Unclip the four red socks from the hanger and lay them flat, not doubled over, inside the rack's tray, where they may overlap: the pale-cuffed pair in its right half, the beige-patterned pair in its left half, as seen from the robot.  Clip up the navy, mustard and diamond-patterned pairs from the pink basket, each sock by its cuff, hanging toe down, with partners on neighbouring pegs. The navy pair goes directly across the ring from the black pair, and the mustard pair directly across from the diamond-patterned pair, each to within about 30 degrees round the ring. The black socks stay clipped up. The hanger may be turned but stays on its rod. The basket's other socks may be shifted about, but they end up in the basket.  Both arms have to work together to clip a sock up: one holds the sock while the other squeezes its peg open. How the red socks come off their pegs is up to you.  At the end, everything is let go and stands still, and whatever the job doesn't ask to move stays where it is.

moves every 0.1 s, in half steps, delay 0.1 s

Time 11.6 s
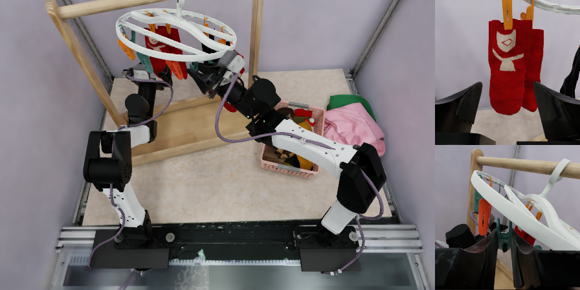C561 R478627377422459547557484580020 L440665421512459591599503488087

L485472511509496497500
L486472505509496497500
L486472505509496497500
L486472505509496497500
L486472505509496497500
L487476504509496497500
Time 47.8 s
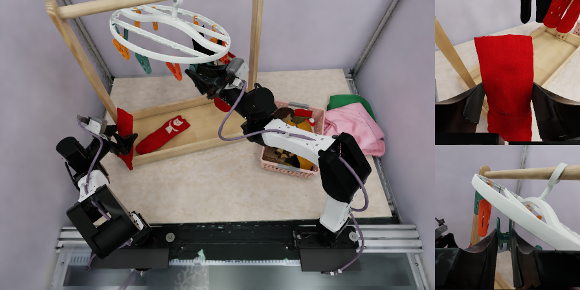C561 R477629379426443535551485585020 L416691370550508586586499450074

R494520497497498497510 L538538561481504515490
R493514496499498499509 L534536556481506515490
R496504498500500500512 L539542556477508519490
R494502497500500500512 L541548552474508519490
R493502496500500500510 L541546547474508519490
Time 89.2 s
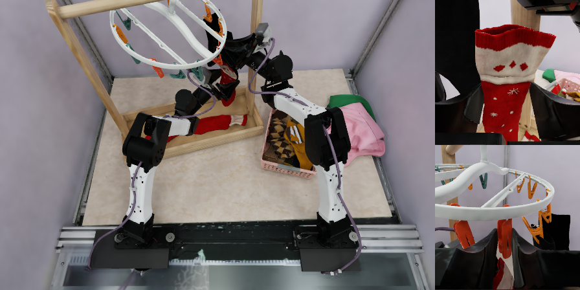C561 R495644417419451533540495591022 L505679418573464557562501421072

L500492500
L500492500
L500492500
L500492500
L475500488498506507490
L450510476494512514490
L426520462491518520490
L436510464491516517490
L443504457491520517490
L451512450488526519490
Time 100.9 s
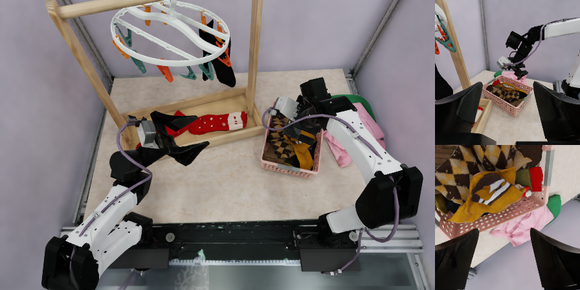C561 R571697372493590542537463585085 L483650341584459535539501408086

R508518523494440473500
R508518523494440473500
R508520523492440474500
R509520522491440473500
R509520522491440473500
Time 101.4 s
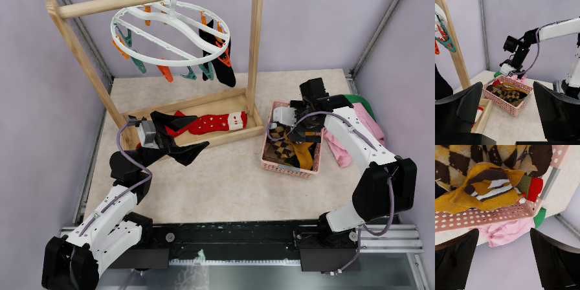C561 R573700376495593536503464593085 L483650341584459535539501408086

R508520520491440473500
R505522514494454479500
R504524510495468486500
R501526504497482491500
R503530503497488494500
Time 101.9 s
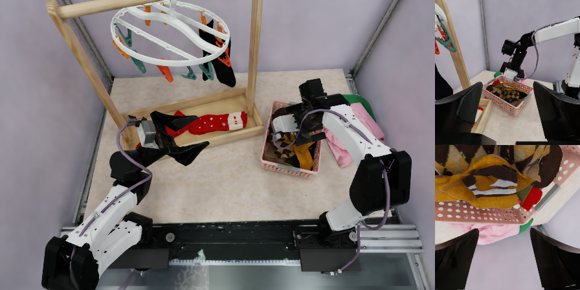C561 R574704379497595532474468591085 L483650341584459535539501408086

R503532500497492497500
R503528503497492497500
R503528503497494497500
R500524503497494497500
R501518501
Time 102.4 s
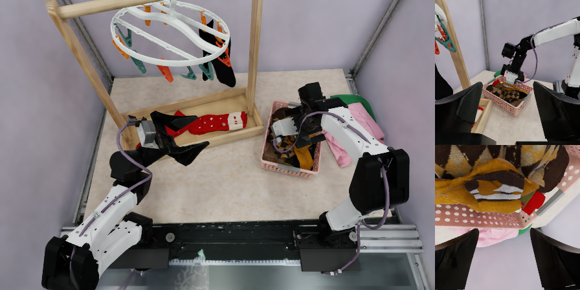C561 R574708379497595531471469591085 L483650341584459535539501408086

R500514500
R501510499
R501510499
R503510497
R503510497
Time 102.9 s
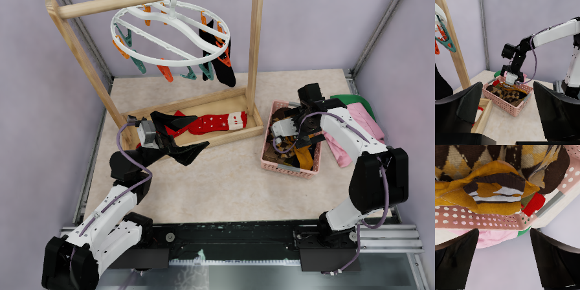C561 R574709380497595531470469590085 L483650341584459535539501408086

R503508497
R501504499
hold
hold
hold
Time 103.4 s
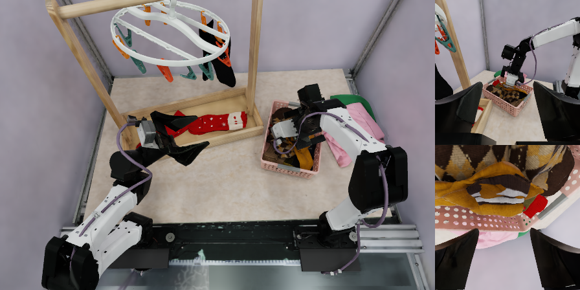C561 R575710379497595530469471590085 L483650341584459535539501408086

R501514504496502498500
R504530507490502498500
R507542510489502497500
R507538513489502497500
R505522517494502497500
R501512518
R499504520
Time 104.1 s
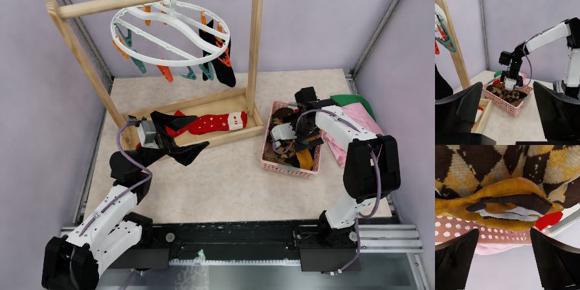C561 R576719379500598521469480593085 L483650341584459535539501408086

R498498521
R497498520506500500500
R498502518
R497506517
R497504514
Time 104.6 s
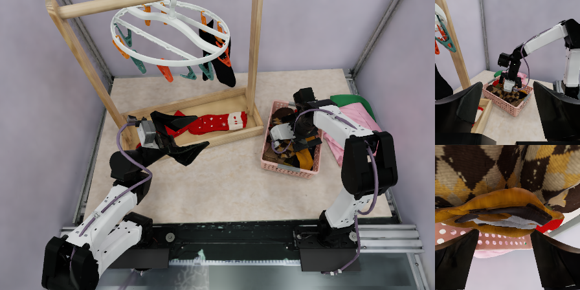C561 R575722381500598521469480593085 L483650341584459535539501408086

R500498511
R500494508
R500492506
R500492506
R498494504
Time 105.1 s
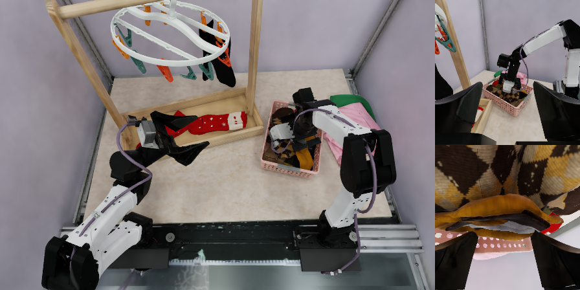C561 R575722382499598522469479593085 L483650341584459535539501408086

R498494504
R498494504
R498494504
R498494504
R498494504
R498494504
R500494503
R500496503
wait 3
R501502499500500500493
R501504499500500500493
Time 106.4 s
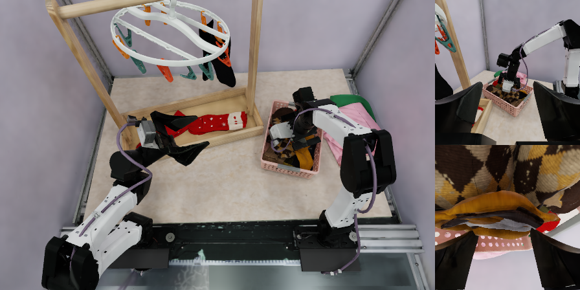C561 R575722383499597522469478593085 L483650341584459535539501408086

R501504499500500500486
R500504500500500500486
R500504500500500500486
R500504500500500500493
R500504500500500500493
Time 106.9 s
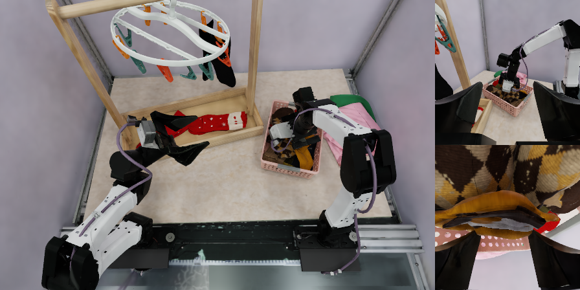C561 R575722383499597522469478593078 L483650341584459535539501408086

R500504500500500500493
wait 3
R500504497
R500504497
R500504497
R500504497
R502504496
R502504496
R502504496
R499502496
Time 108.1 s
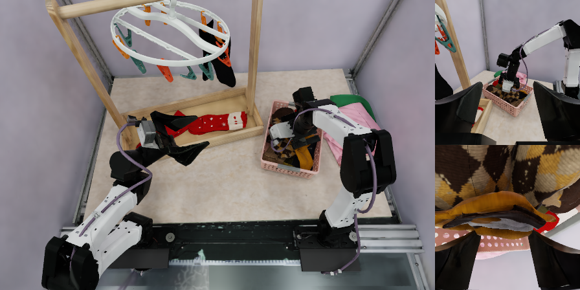C561 R575722383499597523469478593078 L483650341584459535539501408086

R499502496
R500502497
R502502496
R500472497
R500442497501500501490
R500424497
R498396504508498503490
R498378504511498503490
R499370501511498503490
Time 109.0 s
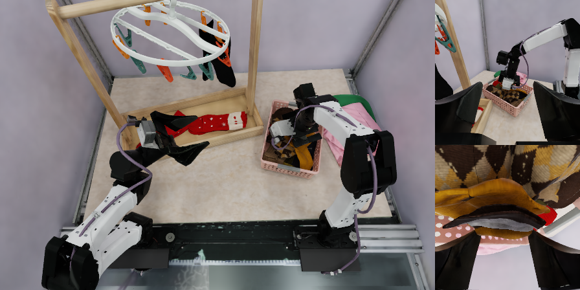C561 R575715383499598522469479593078 L483650341584459535539501408086

R500366500511498503490
R502370496510498505490
R502374490508496503490
R502398487506496503490
R492398483505496506490
